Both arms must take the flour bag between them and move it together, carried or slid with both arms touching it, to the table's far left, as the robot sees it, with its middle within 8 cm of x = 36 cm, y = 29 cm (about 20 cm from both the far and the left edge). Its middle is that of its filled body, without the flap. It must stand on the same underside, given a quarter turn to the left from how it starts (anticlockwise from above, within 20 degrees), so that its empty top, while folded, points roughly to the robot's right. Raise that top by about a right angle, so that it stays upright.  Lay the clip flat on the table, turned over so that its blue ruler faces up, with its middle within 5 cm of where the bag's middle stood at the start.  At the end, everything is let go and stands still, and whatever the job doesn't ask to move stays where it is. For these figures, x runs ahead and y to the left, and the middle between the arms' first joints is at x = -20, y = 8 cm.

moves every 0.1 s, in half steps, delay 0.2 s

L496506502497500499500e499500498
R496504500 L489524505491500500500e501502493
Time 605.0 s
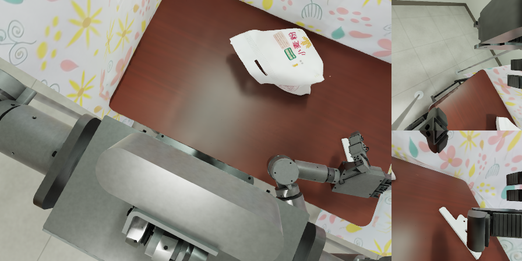C580 R627698266540541582421471553124e568693191 L406628347502600503542496591129e331647275

R496504500 L480550510479500499500e503502487
L471574510470502497500e502502481
L462598505462502494500e504504471
L454618496456500493500e506502466
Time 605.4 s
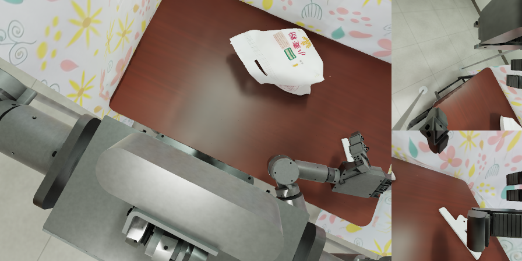C580 R627698266540541582421471553123e568693191 L402638350503599489542509590129e331647272

L446636482451500491500e505500460
L441650462447498488500e507496454
L437656440448494485500e508494449
L434656416449490483500e510490444
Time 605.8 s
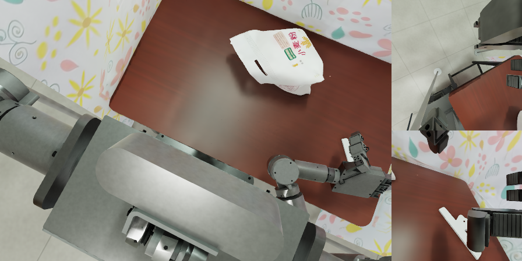C580 R626698266540541582421471553123e568693191 L390668346509589455543537582129e333647264

L430652394449486483500e510484444
L426644372453480485500e511478441
L425630352458476487500e515474439
L424612337462472492500e516470441
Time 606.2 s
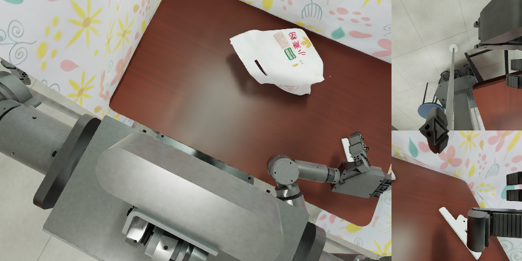C580 R626698266540541582421471553123e568693191 L374703324523565428540561568129e335644252

L424592328466470499500e517466443
L427572324470470503500e519466448
L430552325472472507500e517466454
L439532336477474511500e518466460
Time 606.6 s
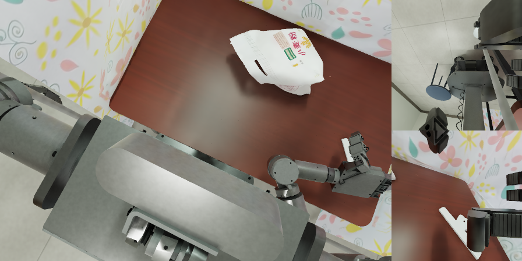C580 R626698266540541582421471553123e568693191 L357725286540545420528577557129e338637240

L447516352481478511500e516468465
L460504382486484512500e513474476
L471498414489488510500e511480481
L483496452494494505500e506490490
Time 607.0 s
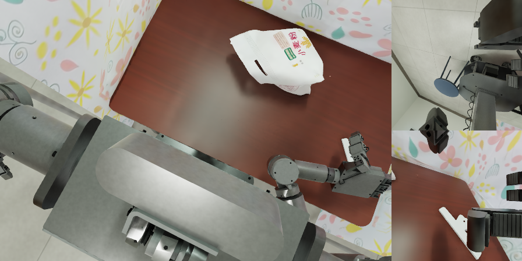C580 R626698266540541582421471553123e568693191 L346730254549536421512587548129e342631233

L493498486e503498496
hold
L500498504
L501498506
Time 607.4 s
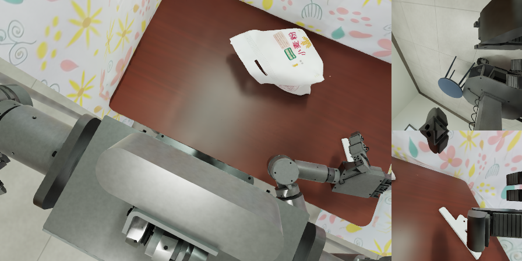C580 R626698266540541582421471553123e568693191 L343729246551535421509589545129e343629231

L500500504
hold
L521502501500498496500e506504495
L577506498499492480500e518516482
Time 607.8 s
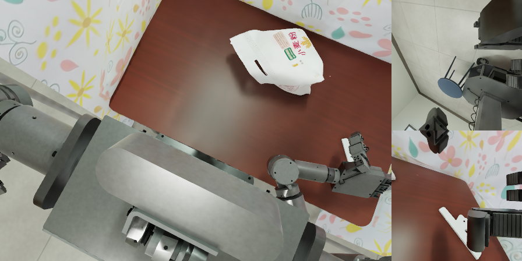C580 R626698266540541582421471553123e568693191 L344729247551535421509589545129e344630230

L648504498496488460500e536534469
L712492505496486442500e557548457
L758468518499484429500e574558450
L788428537498484419500e593562450
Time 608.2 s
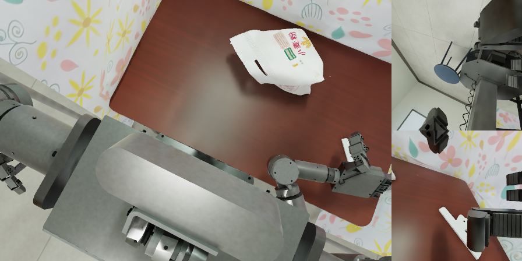C580 R626698266540541582421471553123e568693191 L373729247564517425529585544129e351636225

L789384554501488411500e609562453
L766342570503490407500e618562464
L731302580509492409500e625552472
L680284581513496413500e624540481
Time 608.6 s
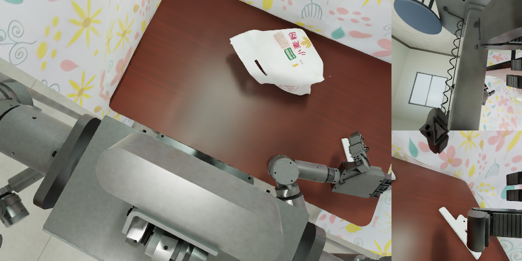C580 R626698266540541582421471553123e568693191 L434705259567470433571551549128e372648216

L630280574517498421500e621532492
L580296559518498433500e606520499
L544326543517498445500e590510502
L519368531515498459500e569506504
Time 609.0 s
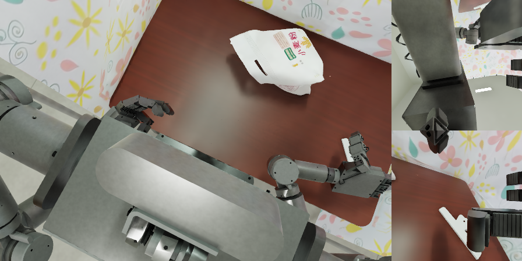C580 R626698266540541582421471553123e568693191 L463659274542443429585496552128e396655213

L508422516508498476500e540502505
L503474505503500492500e514500502
hold
hold
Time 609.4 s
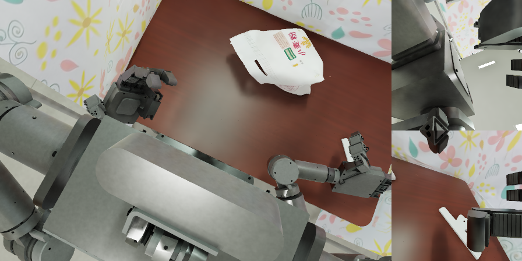C580 R626698266540541582421471553123e568693191 L466640278530441425582476552128e407656214

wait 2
L502504504e501502502
L509514518499496503500e504510507
L519528538496490506500e507520514
L530542557494486510500e511530522
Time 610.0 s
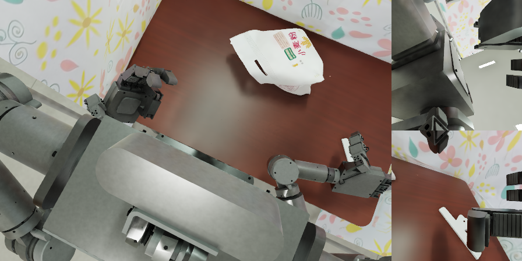C580 R626698266540541582421471553123e568693191 L467641280532442425582477553128e408658215

L540554576493484512500e513542531
L548566592490482516500e518550540
L555576607490482521500e522552549
L563584619487482524500e527556560
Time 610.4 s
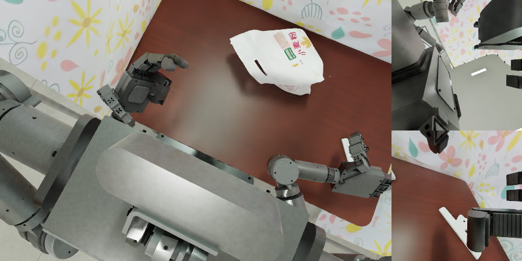C580 R626698266540541582421471553123e568693191 L476653296546442434576488564128e411666221

L571590626486482525500e531556567
L578598631483486528500e536554578
L582596631483490528500e538548586
L590596629482494531500e542544595
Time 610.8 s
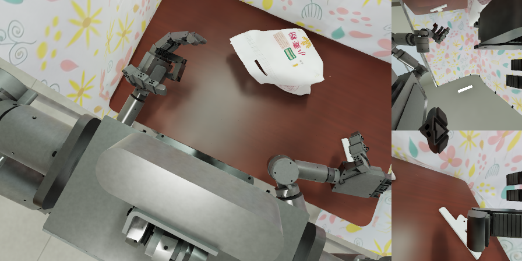C580 R626698266540541582421471553123e568693191 L491674322566447447568511573128e417677235

L595588621483500533500e546534598
L601582611484506535500e548524601
L601572597483510533500e548514603
L602558581485514532500e548504603
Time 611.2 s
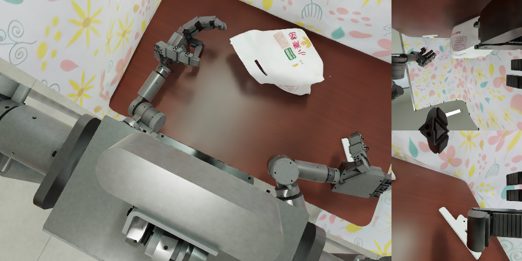C580 R626698266540541582421471553123e568693191 L512695347579460453561537570128e426684255

L597548562486520531500e545494600
L594534547488524530500e544486599
L588522530492526529500e543476592
L578508513493528526500e539470583
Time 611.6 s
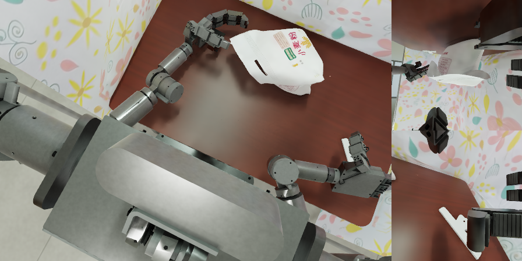C580 R626698266540541582421471553123e568693191 L533707361580474445558559557128e436684276

L566498503494530523500e539466575
L557484494495530518500e534462568
L547478488496528515500e528464557
L537480484497524513500e523466547
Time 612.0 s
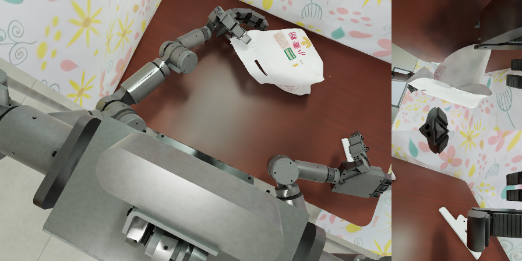C580 R626698266540541582421471553123e568693191 L547708362569487429556572542128e443678293

L524480486500520509500e516474537
L517484489501514506500e511480526
L511490495499508503500e507488514
L504496498e503494505
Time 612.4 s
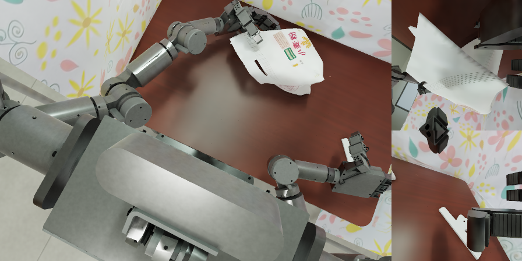C580 R626698266540541582421471553123e568693191 L553705358559491420556576533128e447672301

hold
hold
hold
hold
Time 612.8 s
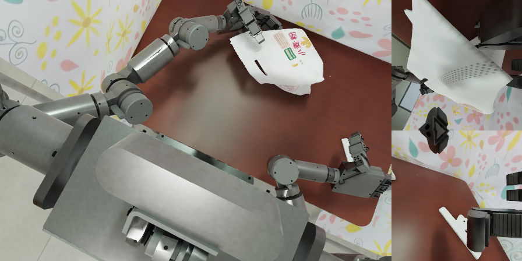C580 R626698266540541582421471553123e567693191 L554705358557491419556577531128e448671302

R496504506501496502500e498500496
R482514522501486506500e494500487
R459526544504472513500e490498476
R436534560508460521500e486498467
R412540570511450526500e483496457
R386540572516446532500e481492452
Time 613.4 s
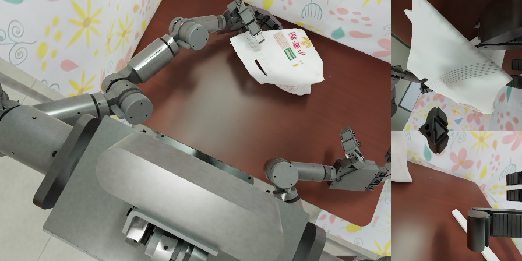C580 R618703275519541589415461536123e565693187 L554704358557491419556577531128e448671302

R367532565521446539500e478490451
R355518554523448542500e478488451
R349502541524450544500e479486452
R358488529523458542500e481486456
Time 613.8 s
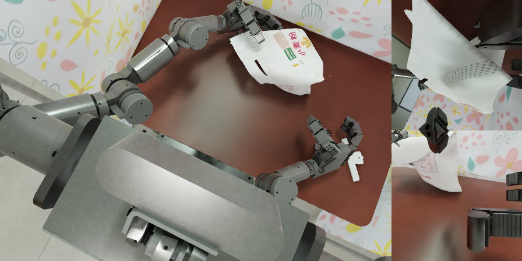C580 R590709289472524593423436494123e561691177 L554704358557491419556577531128e448671302

R384480517520468537500e483488466
R414478507517476530500e489490472
R448484503511486517500e494494483
R480494501503494505500e497498495
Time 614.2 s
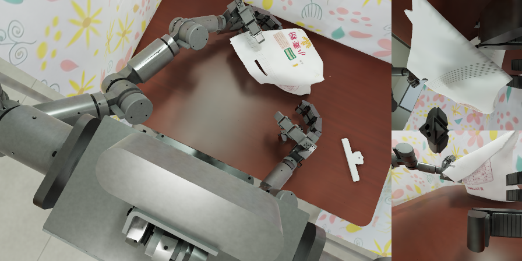C580 R565706294446499584448422465123e557689170 L554704358557491419556577531128e448671302

hold
hold
hold
hold
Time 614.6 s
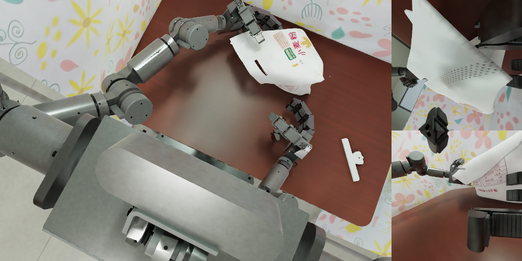C580 R563705294444496583451421463123e556688169 L554704358557491419556577531128e448671302

R500500504 L498500496
R501500511 L499500494
R500500513e474492506 L499502494
R501500515e467488505 L499502494
R502500513 L501500493
R501500511 L501500493
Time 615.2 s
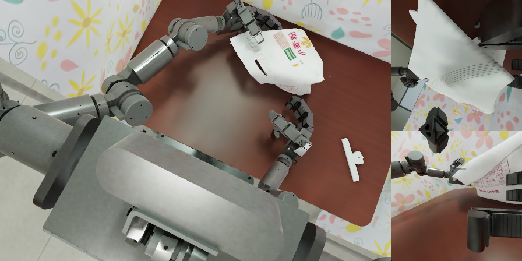C580 R562705296443496582452421463123e554687170 L553704357558491419556577531128e448672301

R501500511501502502500 L499502494
R501500511e476490505 L498502492
R502500508e475490503 L500500491501498502500
R502498508 L500500491
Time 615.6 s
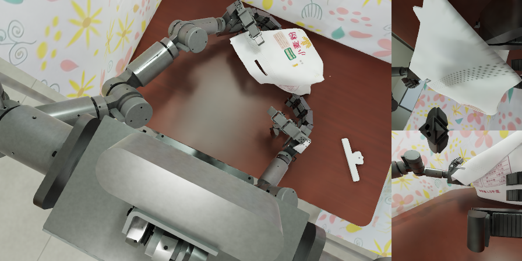C580 R563705299444495582452421462123e551687172 L553704356558491419556576531128e448672300

R500500509 L500502491e487506502
R500500504 L500500496e487506509
R500498504 L499504494
R501500506e481492503 L499502494
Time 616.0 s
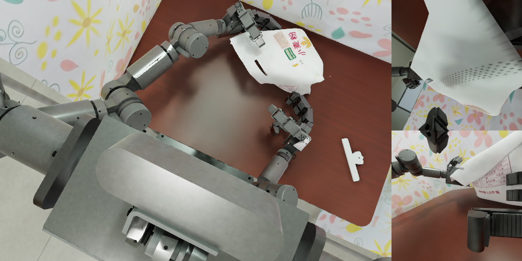C580 R563705300444496583452421463123e548686173 L553704354558492419556577532129e447674298

R501500506e479490502 L499502494
R500500504 L499502494
R500500504 L499500494
R500500504 L501500493
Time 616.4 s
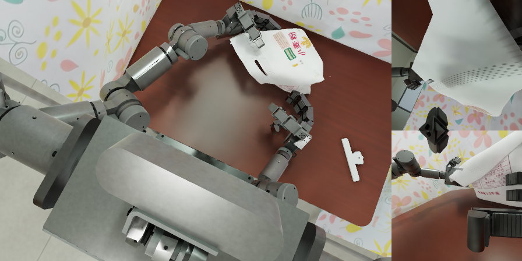C580 R563705301444495583452421463122e546685173 L553704354559491419556577532129e446674297

R500500504 L501502493
R500500504 L499502494e489504505
R500500504 L500502496e490504507
R500500504 L499504494
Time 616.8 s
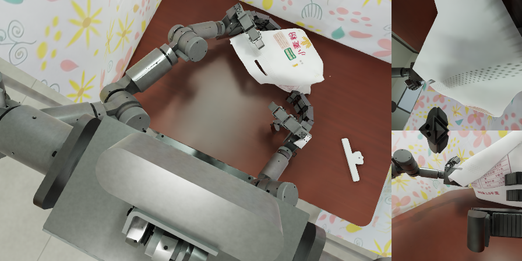C580 R563705301444496583452421463121e546685174 L553704353559492420555577533129e446675297

R500500504 L501502493
R498498505 L501502493
R498498505 L501502493
R498500505 L499504494
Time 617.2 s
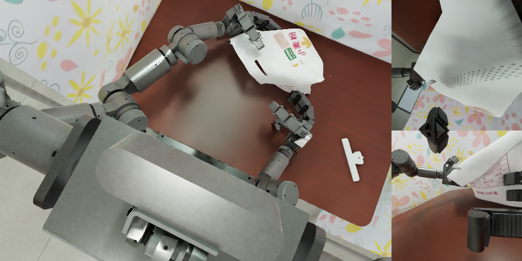C580 R564706302445496583451420464121e546685175 L553704353559492420555576533129e445675297

R497500504 L499504494
L502502495
L501502497e495500507
L500502496e493502508
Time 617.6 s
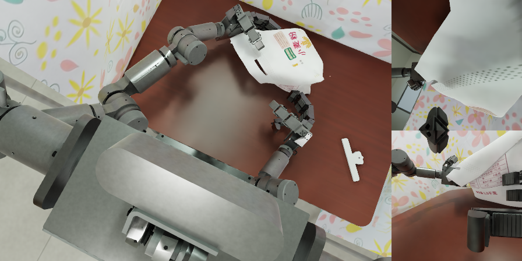C580 R564706302445496583451420464120e546685175 L553704352559492420555576533129e444676296

L500504496
L501504497
L501502497
L500504496
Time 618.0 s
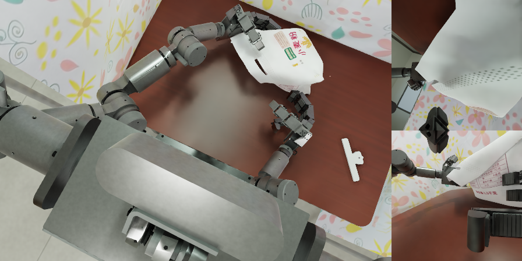C580 R564706303445496583451420464120e546685175 L553704352559492420556576533129e444676297

L500504496
R502498499502492499500 L494504487501498502500
R508498498502484499500 L485506478501492502500
R510496497502484499500 L481510476504490503495
R510496497503484501500 L480508477504488505495
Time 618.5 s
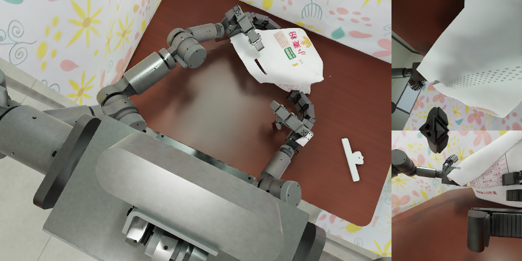C580 R565706302440496580453421461120e550686174 L551703351562493422554576536129e443677292

R510498497503484501500 L478506477504486505500
R506498499501488502500 L486506480504492503500e486512462
R504498500501488502500 L484508481504492503500e482512469
R504496505503488501500 L478508482504490505500
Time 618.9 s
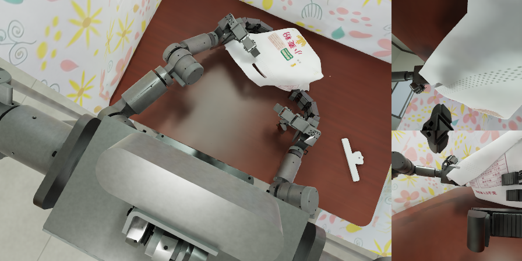C580 R568706301432497573457421457119e560689172 L547704347569496427550576543126e442680280

R504496505503486501500 L478506477504488505500
R504496505501486502500 L479506479504488505500
R504496505501486502500 L481506480504490505500e486502458
R501496506503488501500 L480506481504490505500e481506465
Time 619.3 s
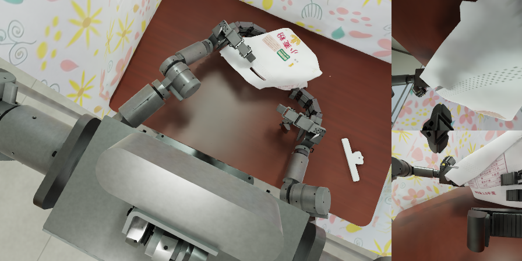C580 R569706302425496567462421453119e569691172 L543704344575501434543575550127e440681270

R497498508503488501500 L475508481507490505500
R496498511501486502500 L476506483507490505500
R496496511501486502500 L477504485504490505500
R497496508501490502500 L482504486502494504500e482502478
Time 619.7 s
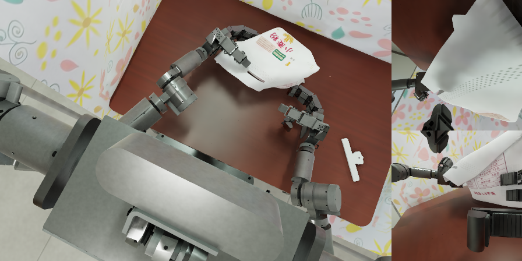C580 R569706304420495560467420449119e579693173 L537705341580505441537574556127e438681262

R495496512503492501500 L482504486504494505500e474508484
R489498514503490501500 L478506486506492508500
R489496514501490502500 L473506486505492506500
R490496516501490502500 L476504487504492505500e480502477
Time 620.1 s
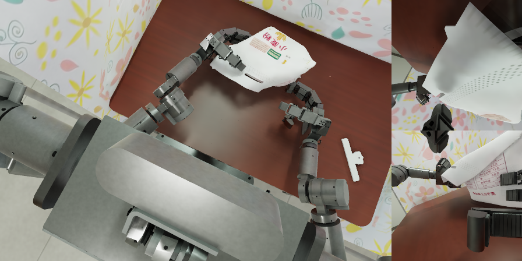C580 R569706306416494554471421447118e587693177 L533705339584510446530573561127e436680255

R490496512501492502500 L484504490504496505500e474510493
R488496512501492502500 L480506492505498506500
R485496519503492501500 L476504492503494505500
R481496520503492501500 L474504493505494506500e473508491
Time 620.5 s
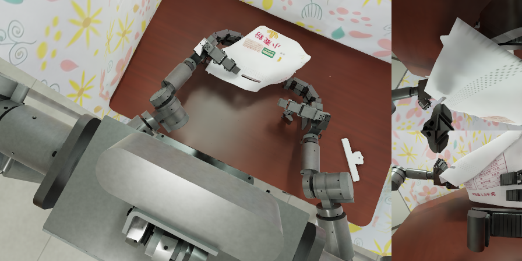C580 R567706309413494549475420445118e592693181 L528706337586514451525572564127e432680251

R481496520501492502500 L474502493505494506500e464514500
R486496513501494502500 L481504494503496505500
R485496514501494502500 L484504495503498505500
R480496519501494502500 L479502497504498505500e470512506
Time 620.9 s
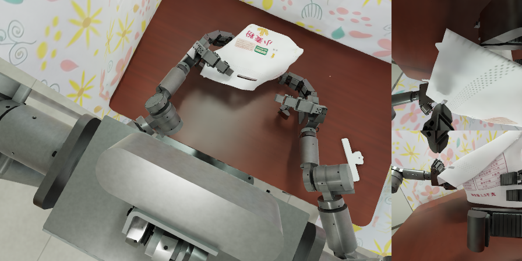C580 R564706313411493545478420444119e595693186 L522706337588518456519571567126e427681249

R477496522501494502500 L477502498504496505500e463516511
R477496522501494502500 L475504499504496507500
R480496519503494501500 L481502498503498505500
R479496517503494501500 L483502497504498503500
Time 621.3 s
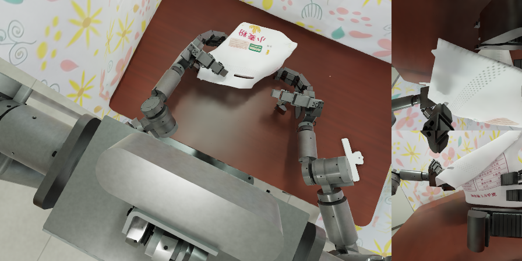C580 R561706317409492542481420443119e595693191 L517706337588523460513570570126e422683249

R478496520 L479502499504498505500e471512510
R477496520501496502500 L479502502503500505500e469514515
R477496520501494502500 L479502502503500505500
R477496520501494502500 L482500500504498503500
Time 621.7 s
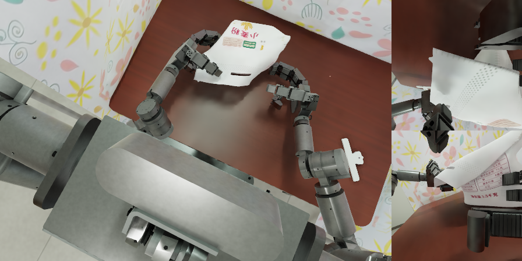C580 R558706321408492539482420442120e595693195 L512707338588528462510569572126e418684249

R480498514 L487502500
R480496514 L487500500502500504500
R476496519501496502500 L485500501503498505500
R475496521 L484500503e482506509
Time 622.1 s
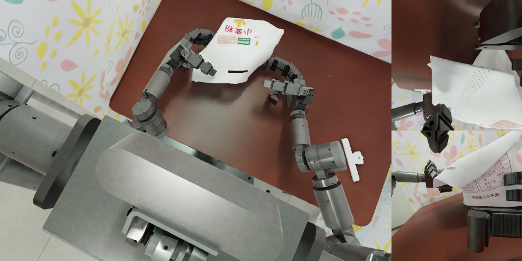C580 R554706325408491537484420442122e594692200 L507707338588531464506567574126e415685249

R476498519 L484502503502500504500e478508511
R476498519501496502500 L481502503503500505500
R477496520 L482500504502500504500
R483498511 L489500501
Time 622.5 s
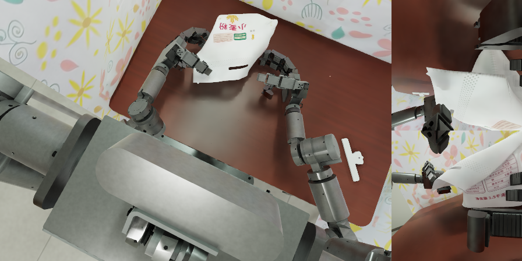C580 R550706330407489536487420441124e591692205 L503707340588535466503566575126e413685250

R483496511502496499500 L492500502501500502500
R479498517 L487500504504500503500
R477498520 L484500503504500503500
R476496519501496502500 L482502504502498504500
